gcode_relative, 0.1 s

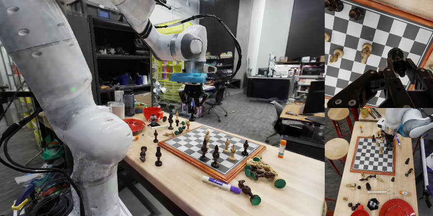R 452 46 200, 2 1 -100, -27 96 0, 21. Camera -103 -384 399, 64 73 -26, 75 -66 0

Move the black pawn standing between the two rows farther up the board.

G91 G1 X16.8 Y-3.8 Z-11.7 A0.0 B0.0 C0.0 S0.2
